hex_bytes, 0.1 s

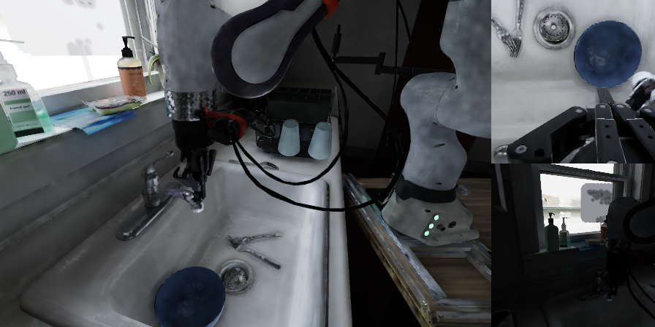R -98 289 408, -1 100 -2, -33 -2 -94, 1. Camera 433, 0 47 88, 100 0 0

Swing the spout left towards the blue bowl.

7D88647FE7FC80083AFEA
